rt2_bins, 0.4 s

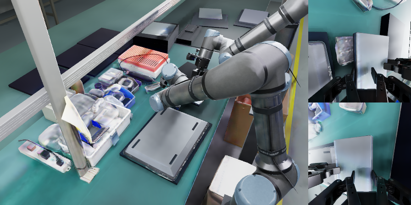R 416 -271 91, 8 49 -87, -14 -86 -49, 49. L 432 -163 89, -9 -55 -83, -13 -82 56, 48. Camera 108 835 936, 35 -67 -66, -89 -45 -1

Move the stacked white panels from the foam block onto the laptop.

0 127 146 128 127 127 131 114 126 147 128 128 128 129 114
